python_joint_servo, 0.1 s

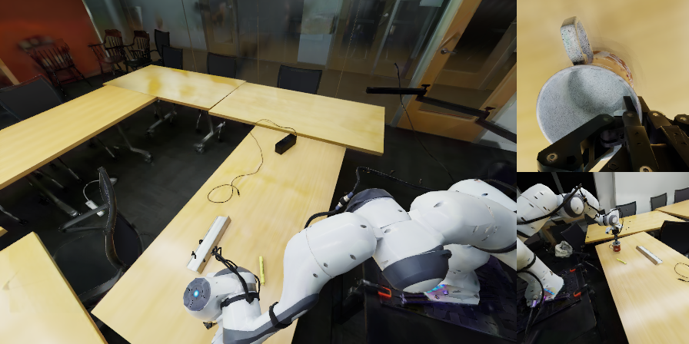R joints 26 68 -1 -65 -4 127 58, 668 299 95, -4 -10 -99, 52 85 -11, 6. Camera 494 433 978, 21 -68 -70, -96 -28 -1
arm.servo_j([0.457, 1.179, -0.020, -1.135, -0.071, 2.224, 1.006])
arm.gripper.move(0.006)

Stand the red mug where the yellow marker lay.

arm.servo_j([0.405, 0.971, 0.003, -1.447, -0.116, 2.333, 0.792])
arm.gripper.move(0.000)
